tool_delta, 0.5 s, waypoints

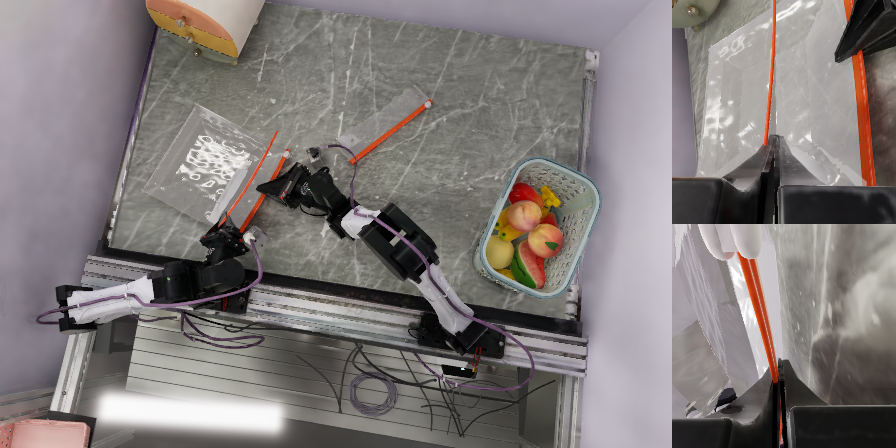R -173 1350 361, -85 26 45, 22 96 -14, 2. L -240 1255 267, 23 31 92, 66 65 -38, 2. Camera 1371, 0 98 20, 100 0 0

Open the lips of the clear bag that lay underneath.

R497486506464501500498 L512486491512496515498
